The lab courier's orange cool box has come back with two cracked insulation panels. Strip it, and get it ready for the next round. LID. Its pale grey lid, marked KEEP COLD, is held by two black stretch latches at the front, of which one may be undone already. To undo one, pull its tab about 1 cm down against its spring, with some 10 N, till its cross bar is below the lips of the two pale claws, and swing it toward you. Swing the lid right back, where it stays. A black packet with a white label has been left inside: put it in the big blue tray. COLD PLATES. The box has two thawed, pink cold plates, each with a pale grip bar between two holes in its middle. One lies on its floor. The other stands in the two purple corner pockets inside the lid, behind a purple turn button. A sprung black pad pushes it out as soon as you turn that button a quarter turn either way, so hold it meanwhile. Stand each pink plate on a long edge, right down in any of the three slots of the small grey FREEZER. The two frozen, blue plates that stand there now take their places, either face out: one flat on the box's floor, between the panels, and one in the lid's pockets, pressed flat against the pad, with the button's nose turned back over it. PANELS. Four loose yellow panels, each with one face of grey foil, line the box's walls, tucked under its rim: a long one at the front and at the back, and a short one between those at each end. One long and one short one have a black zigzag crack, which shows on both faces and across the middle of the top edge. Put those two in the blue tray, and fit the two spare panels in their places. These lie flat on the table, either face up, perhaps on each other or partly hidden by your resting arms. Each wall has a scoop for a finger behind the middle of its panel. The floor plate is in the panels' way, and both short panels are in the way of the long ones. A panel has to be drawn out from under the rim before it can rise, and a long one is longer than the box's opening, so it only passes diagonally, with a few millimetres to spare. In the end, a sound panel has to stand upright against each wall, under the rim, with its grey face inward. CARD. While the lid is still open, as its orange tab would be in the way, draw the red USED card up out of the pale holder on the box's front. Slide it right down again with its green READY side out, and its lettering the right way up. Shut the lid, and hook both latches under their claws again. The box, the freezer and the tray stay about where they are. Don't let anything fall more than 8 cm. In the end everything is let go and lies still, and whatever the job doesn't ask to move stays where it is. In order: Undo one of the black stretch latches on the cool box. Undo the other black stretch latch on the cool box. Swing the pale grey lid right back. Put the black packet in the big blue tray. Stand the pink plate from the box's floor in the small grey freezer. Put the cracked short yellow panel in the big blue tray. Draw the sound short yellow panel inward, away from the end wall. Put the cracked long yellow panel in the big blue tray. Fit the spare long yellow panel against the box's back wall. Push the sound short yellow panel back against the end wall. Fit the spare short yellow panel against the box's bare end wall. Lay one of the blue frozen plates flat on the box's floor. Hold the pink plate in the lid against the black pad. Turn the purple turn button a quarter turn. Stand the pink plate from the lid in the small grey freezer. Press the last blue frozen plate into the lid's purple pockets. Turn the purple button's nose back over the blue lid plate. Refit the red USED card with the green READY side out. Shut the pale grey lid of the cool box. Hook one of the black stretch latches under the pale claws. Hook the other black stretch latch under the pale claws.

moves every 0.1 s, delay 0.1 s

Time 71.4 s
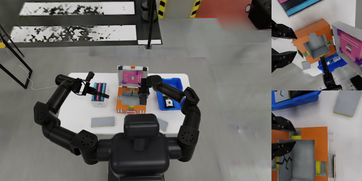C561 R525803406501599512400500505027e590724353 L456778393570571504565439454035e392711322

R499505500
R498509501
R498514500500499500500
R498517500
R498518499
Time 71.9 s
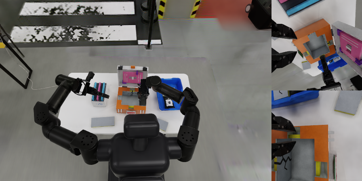C561 R524807406500599513400499504027e589725353 L456778393570571504565439454035e392711322

R497518499
R498511499499500500473
R500505499499500500473
R500501501500500500483
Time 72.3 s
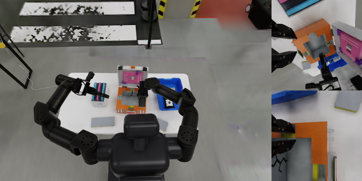C561 R523812406500599512400500504013e586727352 L456778393570571504565439454035e392711322

R500500501500500500488
R500500500500500500488
R500501500500500500488
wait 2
R496500500500502500490
R492500500500503500490
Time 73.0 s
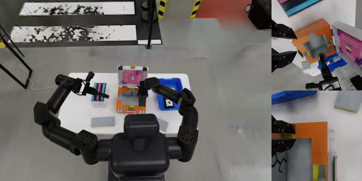C561 R523812406500599512400500504013e586727353 L456778393570571504565439454035e392711322

R488500500500504500490
R484500500500506501490
R482499500500506501490
R485499499500506501490
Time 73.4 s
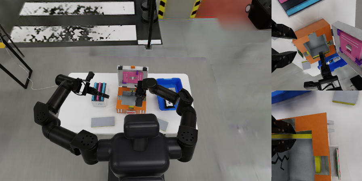C561 R518812406502599512401500512013e583729353 L456778393570571504565439454035e392711322

R490499499500511500490
R493499498500514500490
R493499498500515501490
R494499498499517500490
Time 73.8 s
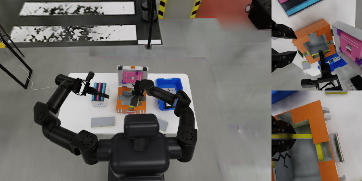C561 R515812406504599512405500531013e580731352 L456778393570571504565439454035e392711322

R494499497499517500490
R493499497500516501490
R495500496500517501490
R495500494500517500490
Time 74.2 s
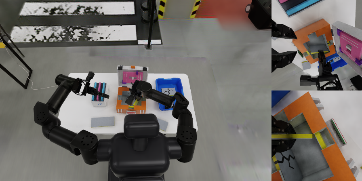C561 R513812406506599511415500552013e577735350 L456778393570571504565439454035e392711322

R494500493499516500490
R493500492499516501490
R495500493500517501490e493500501
R495500492500517500490e493498502
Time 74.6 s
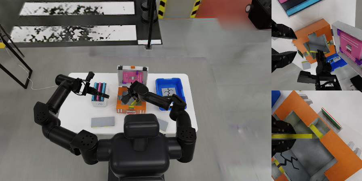C561 R511812404508599509431499572013e574738349 L456778393570571504565439454035e392711322

R497500493499512499490
R496500494499508500490
R500500498500505500490
hold
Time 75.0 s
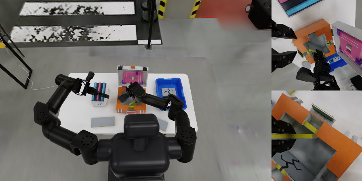C561 R510812402510599507444500583013e571738349 L456778393570571504565439454035e392711322

hold
hold
R500500499500500500514
R500500499500500500512
R500500499499500500510
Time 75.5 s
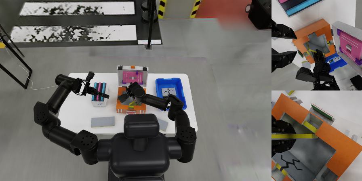C561 R510812402510599507444499583021e571738349 L456778393570571504565439454035e392711322

hold
hold
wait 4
R500490501
R500481500
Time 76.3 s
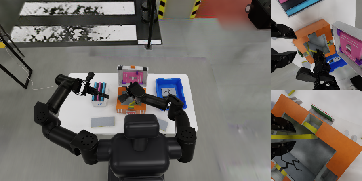C561 R510811401510599506444501583024e572736350 L456778393570571504565439454035e392711322

R499467502
R500459501e510474514
R497463505502502503500e509473514
R498472509502504504500
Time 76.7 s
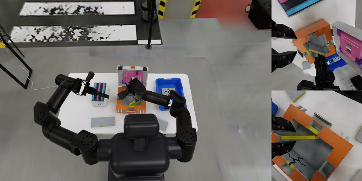C561 R510799401509599505445500584024e574732352 L456778393570571504565439454035e392711322

R493496513501511510500
R489513518501517516500
R489520516497521518500e501514492
R488517516494524519500e497513493
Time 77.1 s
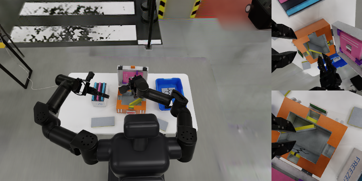C561 R505799408489599506466491594024e575733352 L456778393570571504565439454035e392711322

R490507518492525517500
R490503514490525517500
R494507524493518512500
R498515531495510507500
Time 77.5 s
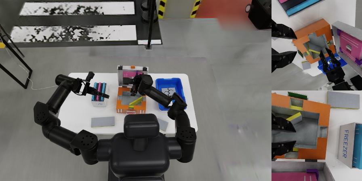C561 R501801415470595502497497600024e571736350 L456778393570571504565439454035e392711322

R502514527497505503500
R504510520
R502505511
R502502504
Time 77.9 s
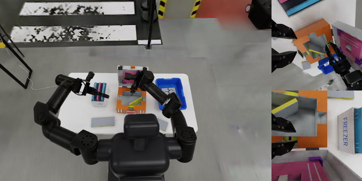C561 R500806424465594501503500600024e564734352 L456778393570571504565439454035e392711322

hold
hold
hold
R500506501
R500511502501501499500
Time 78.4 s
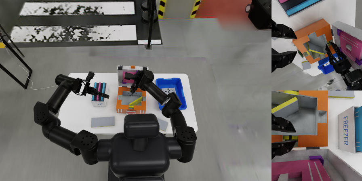C561 R501806424465594501503500600024e563733352 L456778393570571504565439454035e392711322

R500515498
R500518495
R501512496500500500476
R500505498500500500476e502498501
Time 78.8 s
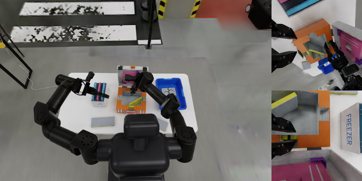C561 R500812424466594502504500600015e562734351 L456778393570571504565439454035e392711322

R500501500500500500486e502496502
R501501500500499499488
R501501499500500499488
R501501499500500499488
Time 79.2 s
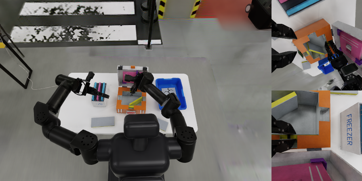C561 R500812424466594502504499600013e562734352 L456778393570571504565439454035e392711322

hold
hold
R501501496500498500490
R500501492500497500490
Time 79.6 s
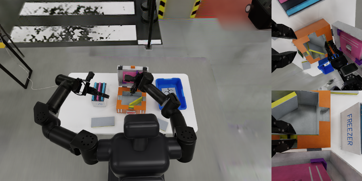C561 R501812424466594502503499600013e563734351 L456778393570571504565439454035e392711322

R499500488499495500490
R499500486499494500490
R499500486500494500490
R499500487500494500490
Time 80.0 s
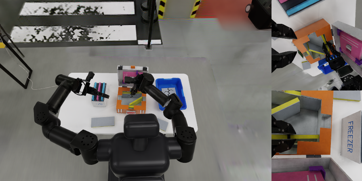C561 R501812420466594499497499600013e566735351 L456778393570571504565439454035e392711322

R499500487500490500490e511496502
R499500487500487500490e510493504
R500500489500485500490
R499499488500484500490
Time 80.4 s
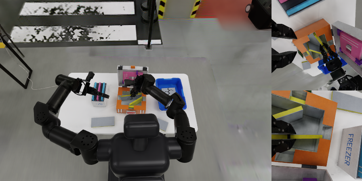C561 R500812414466594493478499598013e570734351 L456778393570571504565439454035e392711322

R500500489500484500490
R500500490500485499490
R501499495500492499490
R500499495500493500490
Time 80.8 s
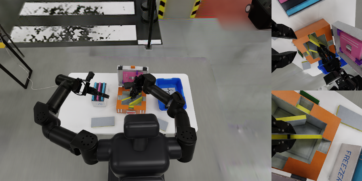C561 R500812410469594487460500592013e571733352 L456778393570571504565439454035e392711322

R499499493500490500490
R500499494500489500490
R499499496500494500490
R500499497500495500490
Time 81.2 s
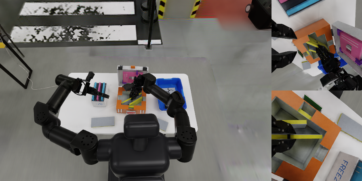C561 R500812407470594483449500586013e570732353 L456778393570571504565439454035e392711322

R499499496500493500490
R499499498500496500490
Re501495502
Re502496502
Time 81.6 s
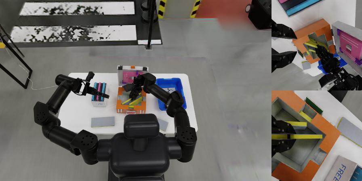C561 R500812406471594481444500583013e569732353 L456778393570571504565439454035e392711322

hold
hold
hold
R499499499
R498499498501500499490
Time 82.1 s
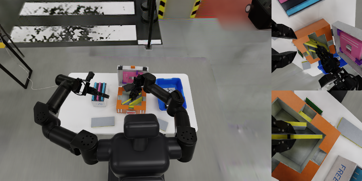C561 R500812406471594481444500583013e570731353 L456778393570571504565439454035e392711322

R498497498503500497490
R499495499504499496490
R502496502502499497490
R506498505
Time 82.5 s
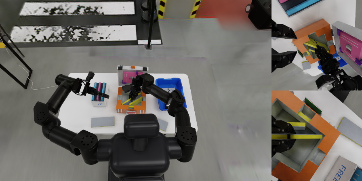C561 R500811406475596484444499583013e571731353 L456778393570571504565439454035e392711322

R504495504499500501490
R500492501498500503490
R498483501498501504490
R496477501498500503490
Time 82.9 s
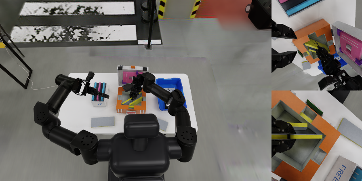C561 R501808406473595482444500583013e572729354 L456778393570571504565439454035e392711322

R496469502
R497465501
R497463501
R497463501
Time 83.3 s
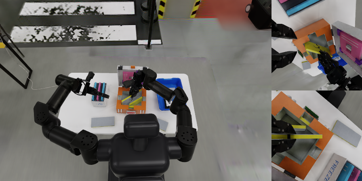C561 R500797406473594481444501583013e574726355 L456778393570571504565439454035e392711322

R497470501e509483506
R498477501e508485505
R501489501
R499496500
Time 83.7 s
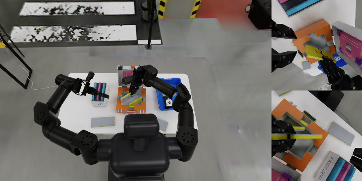C561 R500786407472594481444500583013e576721357 L456778393570571504565439454035e392711322

R499499499
hold
R504492499501502501490
R508485498502503500490
R523487502506508500490
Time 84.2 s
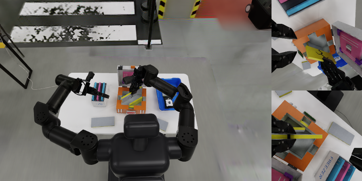C561 R501784406472594482446499584013e580720357 L456778393570571504565439454035e392711322

R536492505510513499490
R547496506511517498490
R546495504512517498490
R548495505512517498490
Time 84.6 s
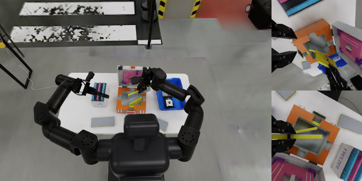C561 R518781410473596502465488593013e596720351 L456778393570571504565439454035e392711322

R549496504512517499490
R549497505512518499490
R548497504512519498490
R545500505513519498490
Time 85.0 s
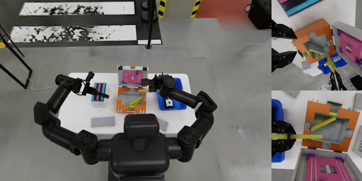C561 R540780413480594527491471595013e611721342 L456778393570571504565439454035e392711322

R544503505513520498490
R542507504513521497490
R540509505514522497490
R536514504514522498490
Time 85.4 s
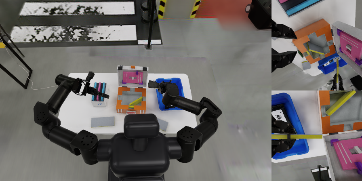C561 R560781417497586550519451585013e617726334 L456778393570571504565439454035e392711322

R533517505514522498490
R531520504514523498490
R535528502514527498490e447578459
R541534500515530498490e440571456
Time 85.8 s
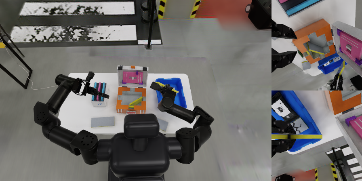C561 R573784422518571568541432561013e606746324 L456778393570571504565439454035e392711322

R545539497515531497490e435561455
R529551492505519499490
R515547498503509500490
R508539497501504500490e471516475
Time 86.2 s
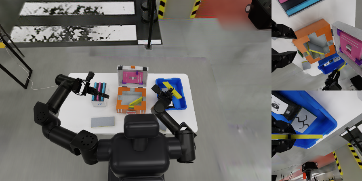C561 R584798422540560570553423536013e587764312 L456778393570571504565439454035e392711322

R505532495
R504521499
R503517499
R501509500
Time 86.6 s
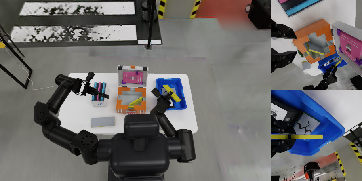C561 R585810421541560569554423535013e579768305 L456778393570571504565439454035e392711322

R501503500
hold
hold
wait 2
R500499501500500500515 L497503497502503502540
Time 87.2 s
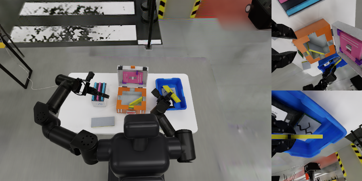C561 R586812421541560568554423535013e579768304 L456778393570571504565439454035e392711322

R500499500500500500515 L494507493503506503540
R500500500500500500513 L489517483506512507540
R500501499500500500505 L484525476508517511537
R497496494 L483529470509521513525
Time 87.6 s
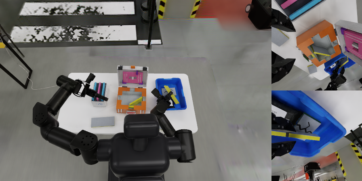C561 R586811422541560569554423535027e579768304 L451782389564577501563448442080e390710319

R494491489 L482530469510522514514
R490482486 L482530468509521513500
R489476484 L482530467509521513500
R488459488 L481531467509522514500
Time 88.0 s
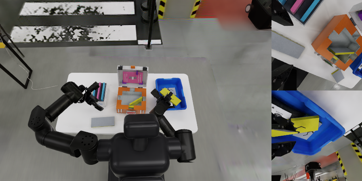C561 R584806417542560568554423535027e581768304 L443794378546589496549471418101e386709311

R488445493500498501500 L482530466509522513500
R478452503497491504500 L482530467509521513500
R470469505492486507500 L481531467509521513500
R467479512491483508509e498498507 L487535472506517510500
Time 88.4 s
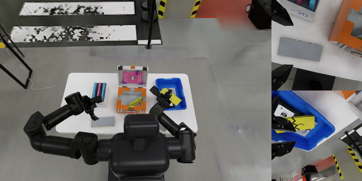C561 R575788414531567567554430546027e589763313 L433808365523597501519496402101e383708302

R462489514489481510509e490502502 L491540477503512507500
R466494508485482512507 L496534486501506504500
R468488509485482510500 L499527493
R470483508484483508500 L501514499
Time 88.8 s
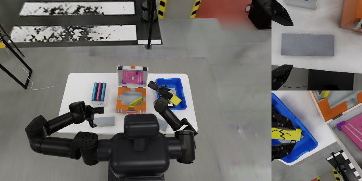C561 R560786418504582557548448571036e590760319 L431820360517599502509500400101e383710300

R471483503481483508500 L500505498
R475478502479485508500
R478475500478488508500e523443551
R483469499479490508500
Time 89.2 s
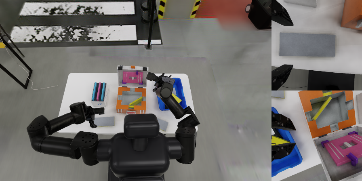C561 R546779416479594526532481593036e592748334 L431822360517599502509500400101e383711301

R485466497479492509500
R486462497480495511500
R488460497481497513500
R491464498484499513500
